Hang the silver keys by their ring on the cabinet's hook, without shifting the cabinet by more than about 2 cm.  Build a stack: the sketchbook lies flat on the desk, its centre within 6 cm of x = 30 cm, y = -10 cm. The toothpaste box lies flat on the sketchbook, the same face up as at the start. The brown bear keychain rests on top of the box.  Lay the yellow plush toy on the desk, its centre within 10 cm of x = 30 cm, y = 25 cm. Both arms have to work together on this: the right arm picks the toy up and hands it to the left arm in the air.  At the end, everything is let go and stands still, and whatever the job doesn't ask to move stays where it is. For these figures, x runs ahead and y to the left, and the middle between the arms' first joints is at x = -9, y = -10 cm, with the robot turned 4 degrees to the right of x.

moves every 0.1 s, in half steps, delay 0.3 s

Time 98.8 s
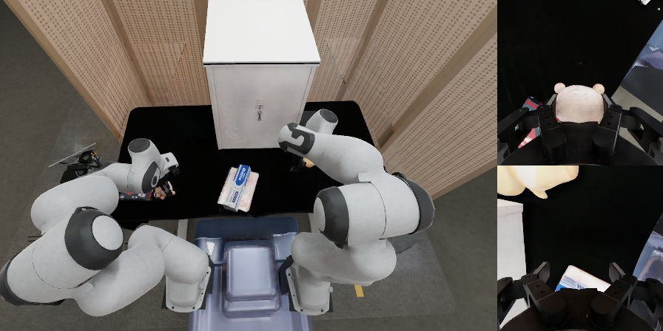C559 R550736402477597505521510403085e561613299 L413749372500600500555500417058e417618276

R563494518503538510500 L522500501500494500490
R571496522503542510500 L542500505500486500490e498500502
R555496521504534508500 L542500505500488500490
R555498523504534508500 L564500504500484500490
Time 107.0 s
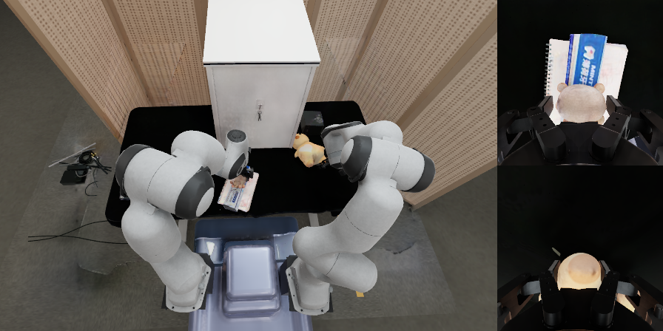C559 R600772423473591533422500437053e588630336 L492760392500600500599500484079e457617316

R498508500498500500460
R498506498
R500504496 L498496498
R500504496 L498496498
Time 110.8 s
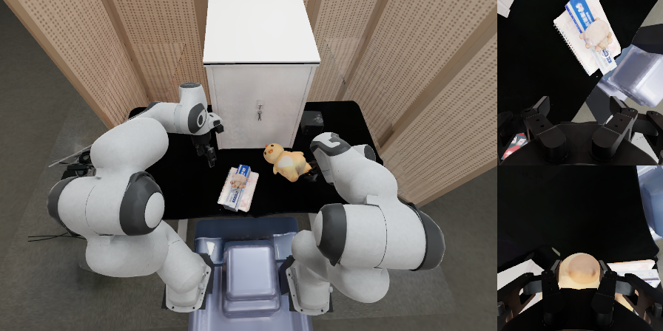C559 R566738391459586530451507413050e560613286 L459720391506596471560473424085e432613300

R430486472506490498490 L458476497484524495500
R419486473508490498490 L452474495482528495500
R437488474506494498490 L460476498484522497500
R436488472506492498490 L456476497484522497500
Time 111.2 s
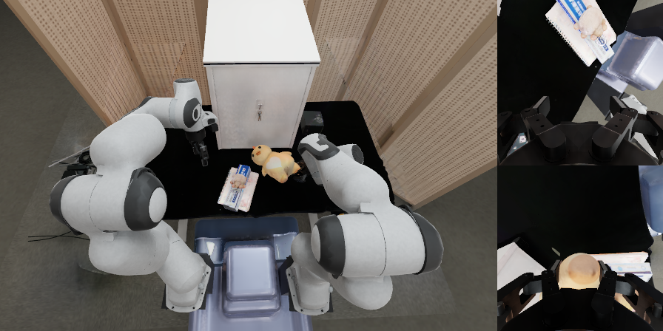C559 R553736390456585529457508410050e558613282 L453718391505594466549468419085e433613302

R434488472506492498490 L452476497484526497500
R423486473506490498490 L446474495482528497500
R441488476506492498490 L454476495486522497500
R439486480506492498490 L454474497484522497500
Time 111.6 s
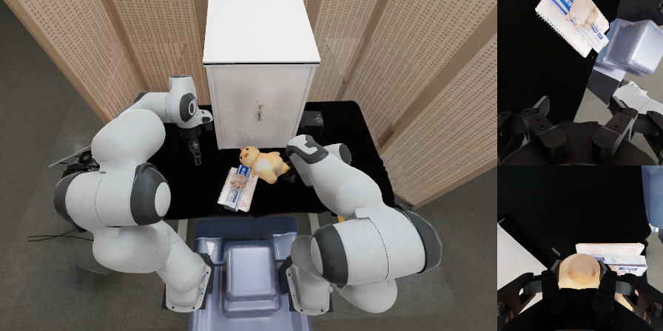C559 R541736390454584528463510408050e558614280 L448715391504592461537462415085e434614304

R435484484506494498490 L452474495484526497500
R423482487508492500490 L446472495482530497500
R438482490506494500490 L456476495486522499500
R434484492506492500490e487504483 L456476497484522499500
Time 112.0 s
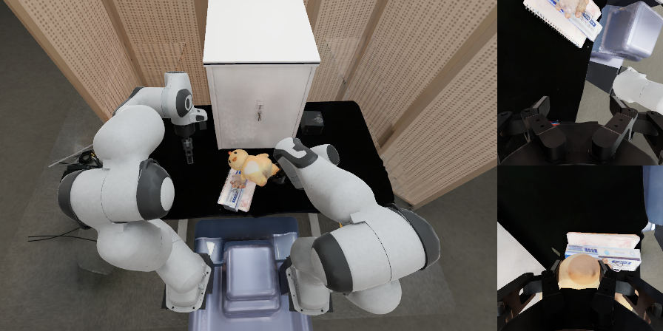C559 R530735388452584526469512406050e557614279 L443714391502590457527458413085e435614306

R432486494506492500490 L456474495484524497500
R420488495506492500490 L450472495482526497500
R438492496504494500490 L460476496486520497500
R434492498504492500490 L466478496488514499500
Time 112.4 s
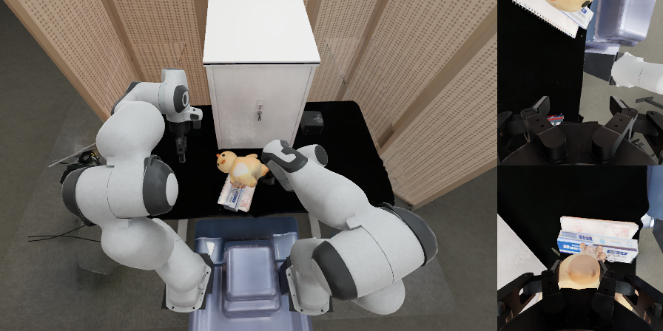C559 R517733386450583526475515404050e557614278 L436711390498588452513453413085e437614308

R432494500504492500490 L472480494488512499500
R420492499504490500490 L474480494488512499500
R438494500504494500490 L478482495488508499500
R434494500504492500490 L484486495490506501500
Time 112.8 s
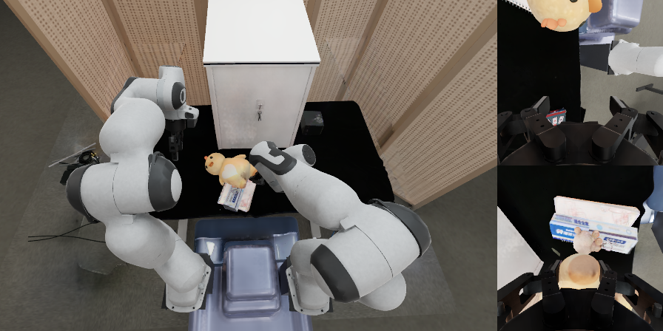C559 R506732385448582525481517403050e556614280 L431709390495586450503450414085e438614310

R430492502504492500490 L488488495492502502500
R418492501506490500490 L490488493492502502500
R436492502504494500490 L490488493492500502500
R432492502504494502490 L490488493492500502500
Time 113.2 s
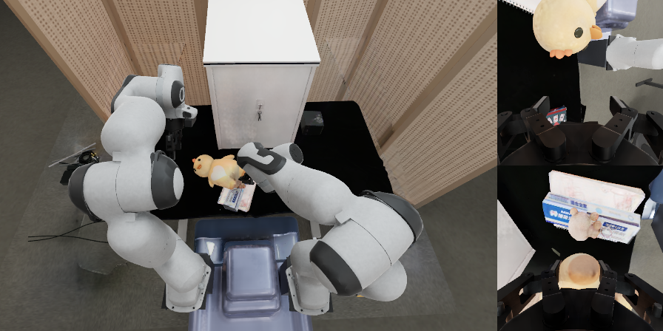C559 R494731385447582523487519403050e555614284 L430708391493585448499448414085e439615311

R430492502504492502490 L492490496494500502500
R420492503506492502490 L496494498
R436492504504494500490
R438494504504492500490
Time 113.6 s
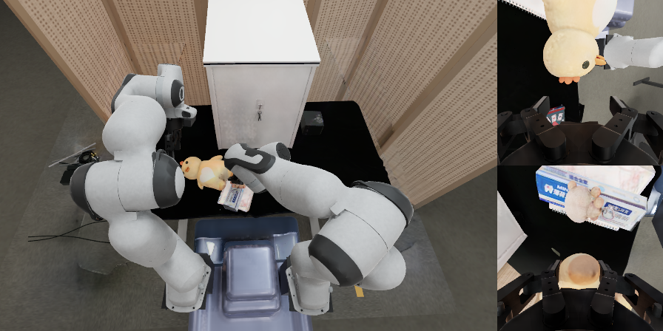C559 R482731384445581521493521402050e554614289 L429707390493584447499446416085e440615312

R446494505504494500490
R450494505504492498490
R454494505504492498490
R462494506504494498490
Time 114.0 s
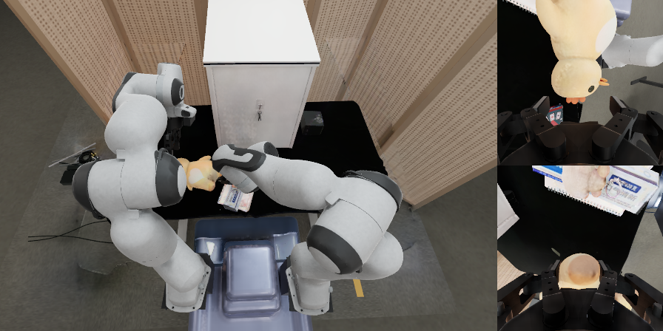C559 R471730384443580520497523403050e552614295 L428707390492583445499445416085e440615313

R474494506
R480494505502498498490
R484494505
R486494503502498496490
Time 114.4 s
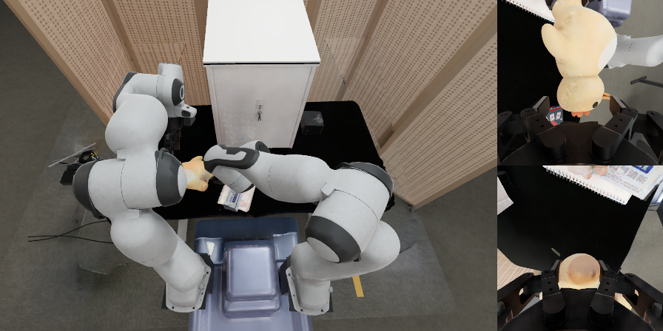C559 R464729383442579519501524403050e552614299 L428707390492583445499445417085e440615313

R486494503
R486492503504498496490
R488492503
R494492504
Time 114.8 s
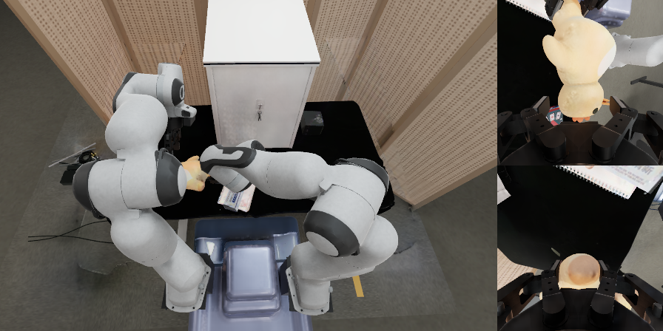C559 R460729384441579518502524403050e551615302 L428707390492583445499445417085e440615313

R498494502
R502494502
R504494502
R506494502
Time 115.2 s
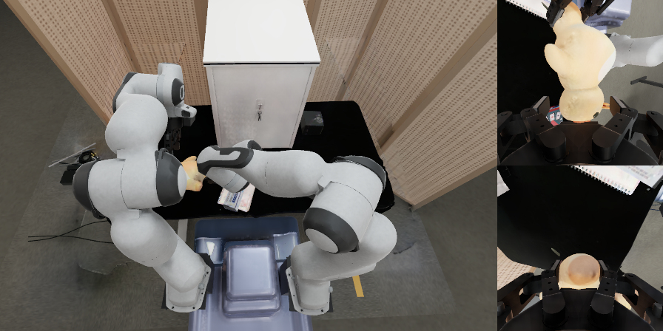C559 R458729384441579518503525403050e551615304 L428707390492583445499445417085e440615313

R506492502
R506494502
R506494500
R506494500
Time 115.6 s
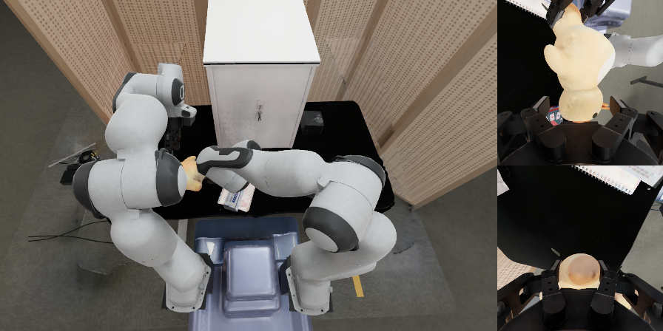C559 R457729384442579518503525403050e551615304 L428707390492583445499445417085e440615313

R506496500
R508496500
R508496500
R506498498
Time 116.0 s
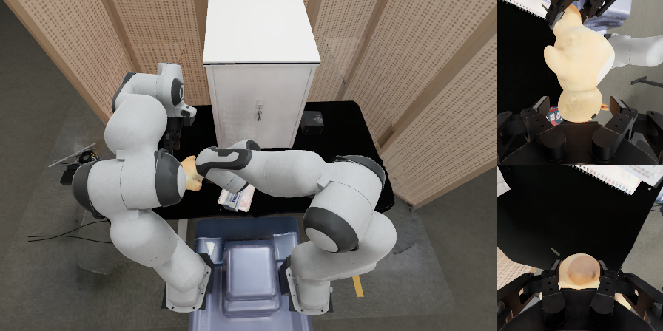C559 R457729384442579519503526403050e551615304 L428707390492583445499445416085e440615313

R504500496
R504502494
R504504494
R504504494
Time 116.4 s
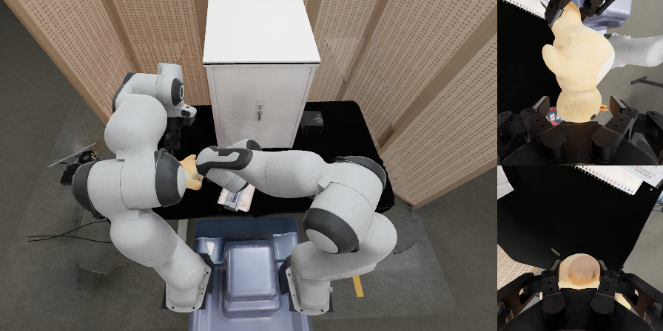C559 R458728385442579520503526404050e551615304 L428707390492583445499445416085e440615313

R502502496
hold
hold
hold
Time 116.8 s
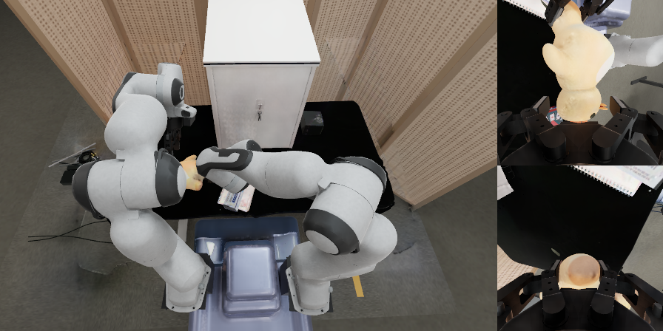C559 R458728384443579520503526404050e551615303 L428707390492583445499445416085e440615313

L500516494
L499532486502504500500
L498558474
L496578464502506498500
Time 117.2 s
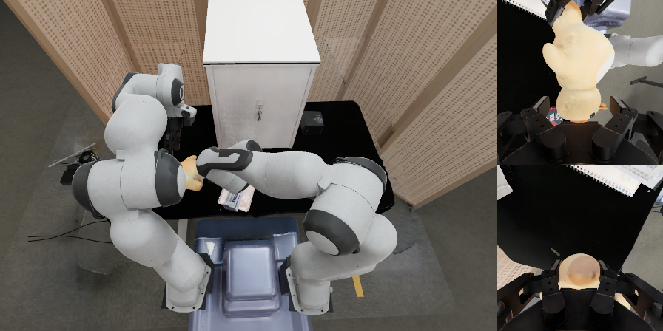C559 R458728384443580520503526404050e551615303 L428707389492583445499445417085e440615313

L496568468502506498500
L496564468
L494556474504504500500
L491548477506502500500
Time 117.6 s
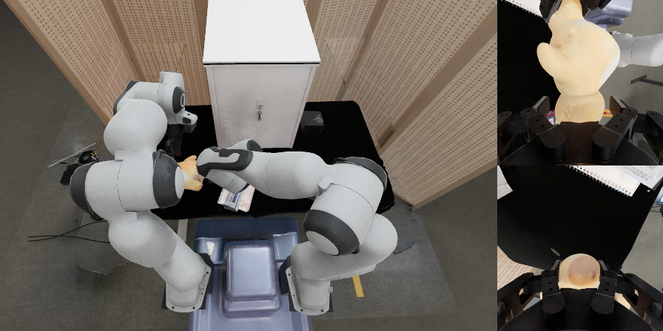C559 R458728384443580519503526403050e551615303 L428713386492583445497444417085e440615312

L491542479
L491536483
L491530487
L490526491
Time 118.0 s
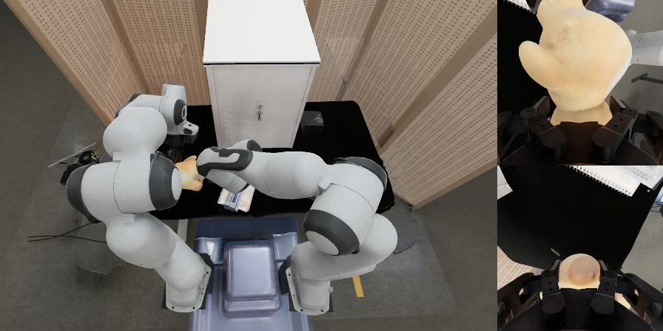C559 R458728384443580519503526403050e551615303 L428722381491582444495444418085e438614310

L488524493
L488518497
L488518497
L488518497
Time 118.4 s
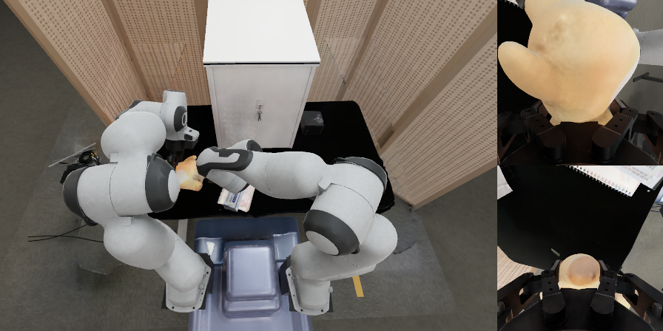C559 R458728384443580519503526403050e551615303 L428726378491583444494444417085e437614309

L488520497
L488516499
L488512501
L488508503
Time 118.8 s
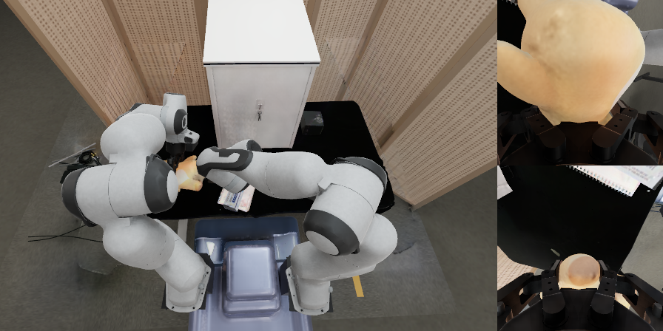C559 R458728384443580519503526403050e551615303 L428728376491583445493444417085e437614309

L488508503504496502460
L490506503504498500460
L492504504502498500460
L496504502502500500460
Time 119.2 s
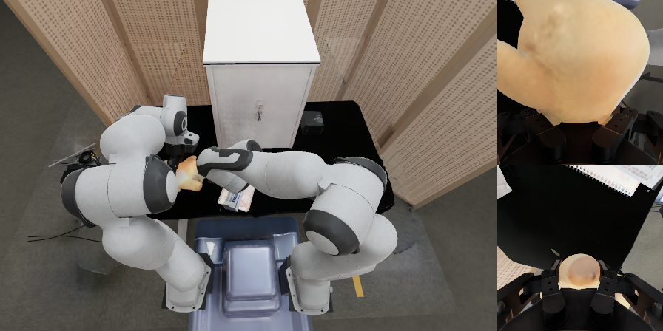C559 R458728384442580519503526403050e551615303 L428729376491583445494444417085e437614308

L496504502500500502460
L496502506502500500460
L496502508502500502460
L496502508502500502460
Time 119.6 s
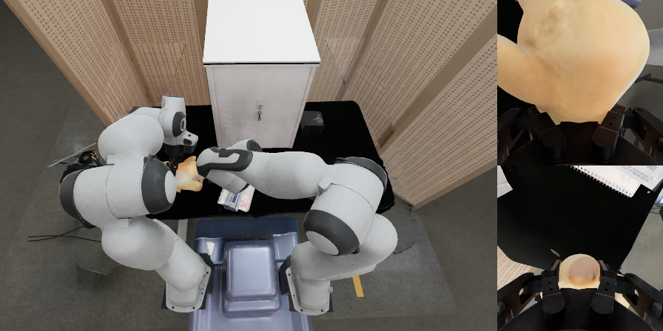C559 R458729384443580519505527404050e551615303 L427730376491583445494445417060e436614308

L496502508
L495500510
L495500510
L495500510
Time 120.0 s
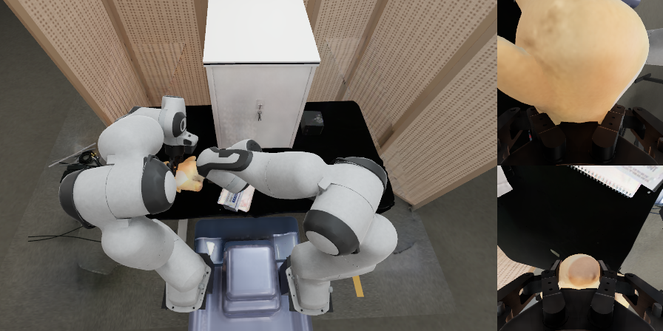C559 R458729384443580519505527404050e551615303 L427730375491583445494445417058e436614308

L495500510
L495500510
L495500510
L497500510
L497500510
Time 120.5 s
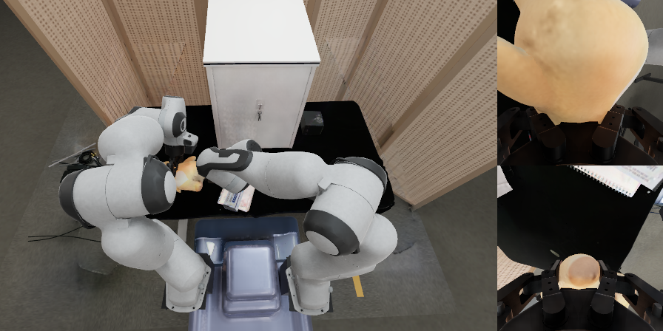C559 R458729384443580519505526404050e551615303 L427730375491583445494445417057e436614308

L497500510
L497500510
L497500510
R500500502500500500535 L497500510
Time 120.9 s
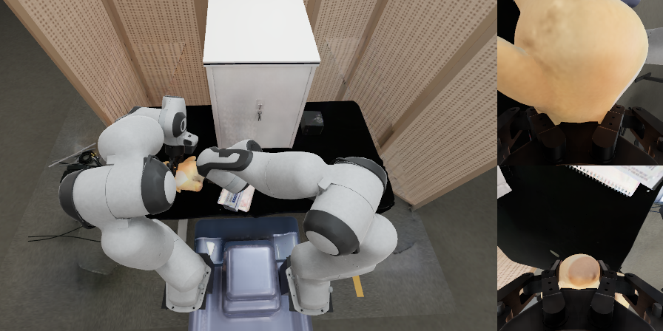C559 R458729384442580519504526403050e551615303 L427730375491583445494445417057e436614308

R500500502500500500535 L497500510
R500500502500498500535 L497500510
R500500500504492498528 L498500506
R498504494504490498519
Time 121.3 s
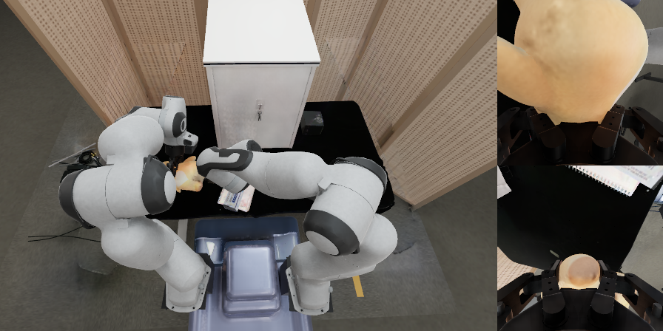C559 R458728384442579519502525403054e551615303 L427730376491583446494445417057e436614308

R500508492504490496511
R500508492504490496500
R500508492504492498500
R500508492502494498500
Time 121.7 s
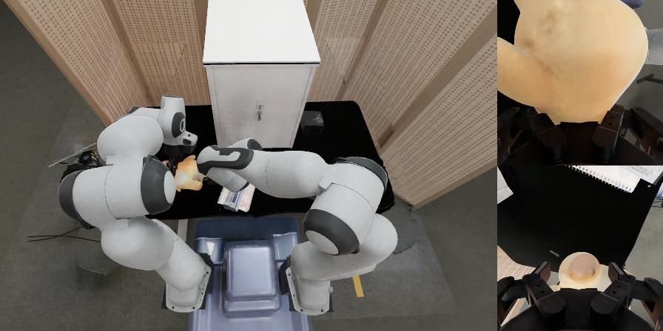C559 R458728385442579520499524403083e551615303 L427730376491584447495446416057e436614308

R500508492
R500508492 L502496500
R500506494 L502494502
R500504496 L502494502
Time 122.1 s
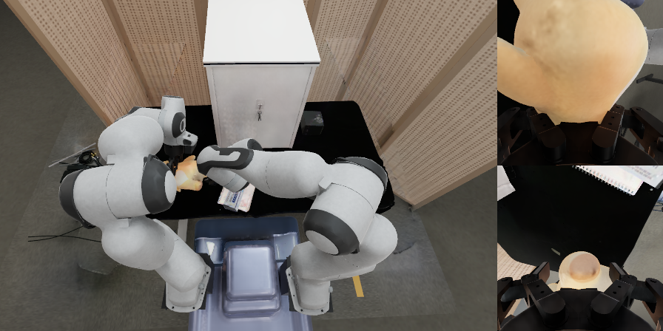C559 R458728385442579520503526404085e551615303 L426731376491584447496446416057e436614308

L502494500
R510484495 L502496500
R523466491 L502496498
R543442489 L496510500
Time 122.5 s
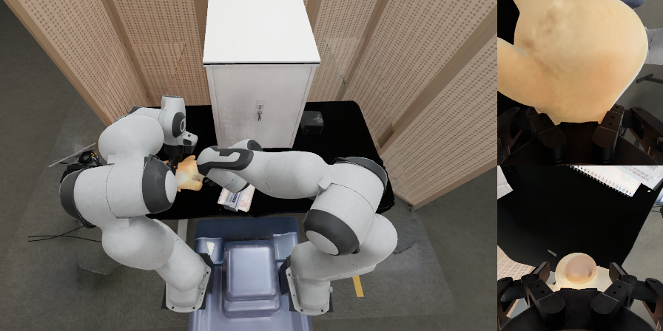C559 R458728384442579519504526404085e551615303 L426731377491584447496446416057e436614308

R563422488 L488524503500500498490
R573416486 L484534505
R587420485500506494500 L473554510504498496490
R597428482496506492500 L467572518506496494490
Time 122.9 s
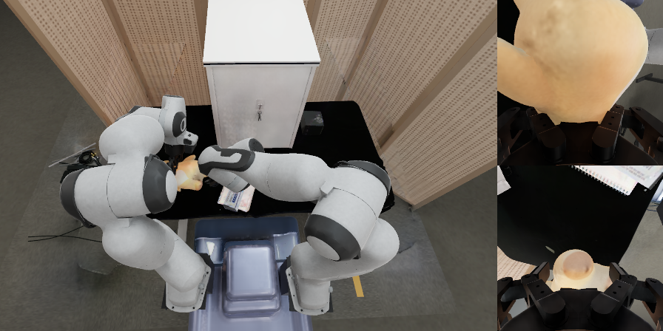C559 R458727383441579517505525403085e551615300 L427730377490584446495446416057e436614308

R605438484495506488500 L463584518508494492490
R615452489493506486500 L461592514508494492490
R619462491493506486500 L463594512508494494490
R621472493491508483500 L465594510508494494490
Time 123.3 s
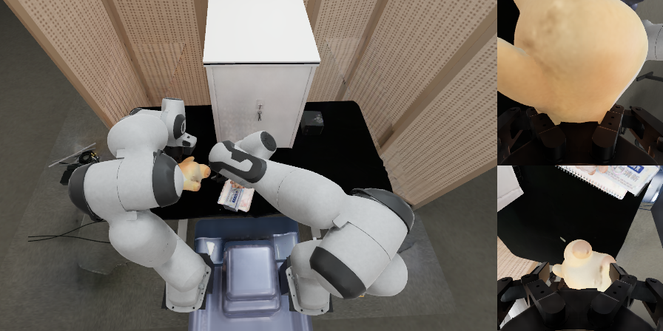C559 R468715381441579516506524403085e554614282 L423736378490584446495446416057e440615313

R621478493489508483500 L473590508506496494490
R619482495489508483500 L478586507506496496490
R616482497489508483500 L482582507506498496490
R616484497489508483500 L488578505506498496490
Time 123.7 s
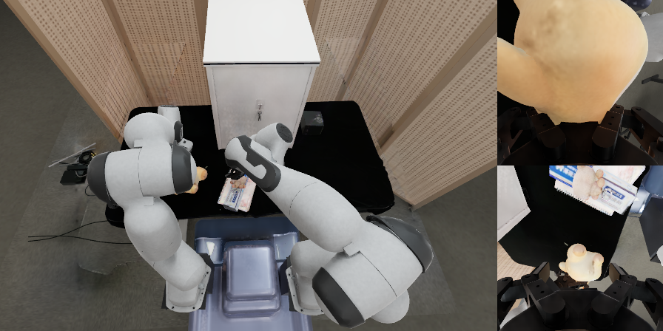C559 R483710381445582514507521402085e555616270 L419747380492585448496447415057e445618321

R616484497487508481500 L492576504506498496490
R614484497487508481500 L496572502506498496490
R614484497487508481500 L496562502506498496490
R614482497487508483500 L496552502506498496490
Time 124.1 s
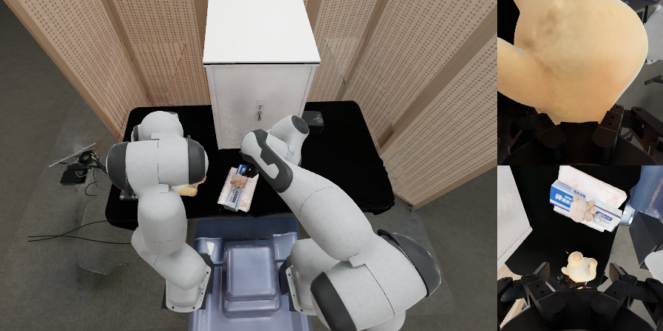C559 R498708381450586510507515401085e555617266 L417757380493585448496448415057e450622330

R612480499487508483500 L496544502506498496490
R612478501487508483500 L496536504506498496490
R610476503489506483500e504498502 L496530504506496496490
R598476502489506483500e506498504 L496526506508496496490
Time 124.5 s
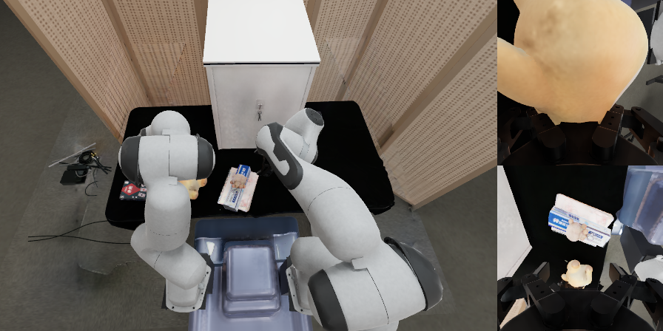C559 R513707381456590505507509401085e554618264 L417765380493585448496447415057e454625335

R584478503491504485500 L494520506508496496490
R572480502491504487500 L494514508508498496490
R550484503493504490500 L496512506506498496528
R534486504494504492500 L498510506508498496528
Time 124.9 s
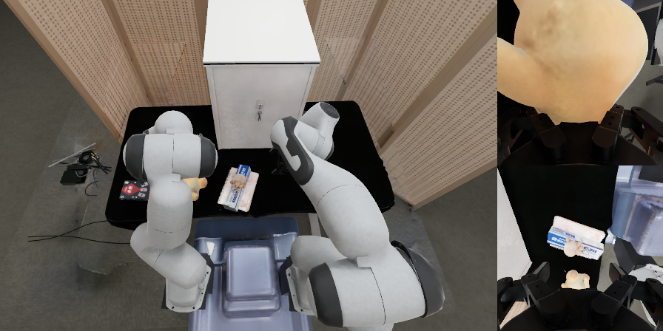C559 R526706381461592502506504400085e554618264 L417768380493585447496447415057e455627337

R522490503496504494500 L498510506508498496528
R518490503496504494500 L496508504506498498521
R518490503496504494500 L498506498504498498512
R516490505496504496500 L500506496
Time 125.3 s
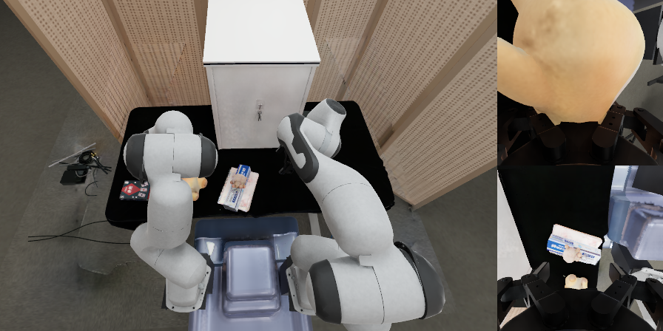C559 R533705381464593500505502400085e555618264 L416769381493585449496448415068e455627338

R510494505 L502504494
R504498502 L504502496
L504500496
L504498498
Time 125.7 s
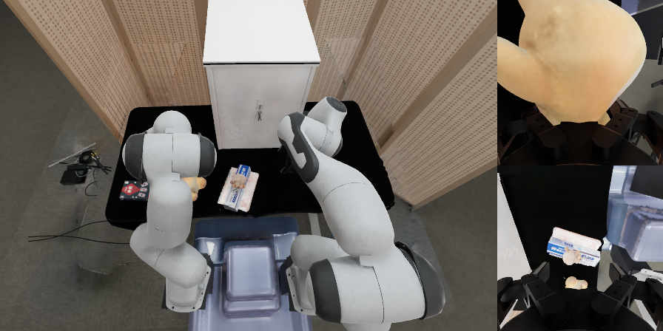C559 R534704381466594499505501400085e555618265 L415769381494587450497450413085e454627338

hold
hold
L502496500
L503476512
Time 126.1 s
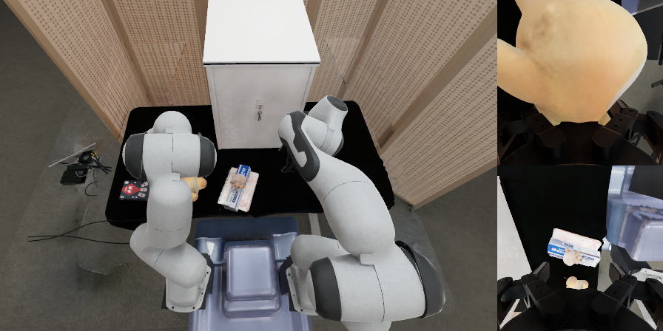C559 R535704382466594499504500400085e555617265 L416770381494587450496450413085e454627338

L505456524
L506430536
L503410542
L498416534496500504500
L494408526494498506500
L493402518494498508500
